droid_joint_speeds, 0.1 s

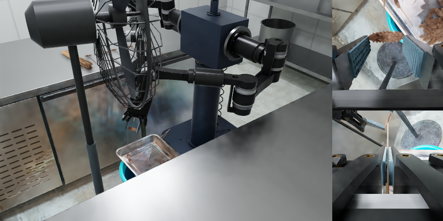R joints -9 29 -120 82 33 51, 417 -30 741, 40 68 -61, 31 -73 -61, 1. L joints -2 74 -60 86 -74 -97, 547 102 671, 18 -23 -96, -78 55 -28, 45. Camera 1024 1099 1522, -46 -69 -56, -83 56 0

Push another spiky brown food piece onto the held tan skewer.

[0.00, 0.00, 0.00, 0.00, 0.00, 0.00, 1.00, -0.01, -0.01, -0.04, 0.00, -0.01, -0.04, 0.47]
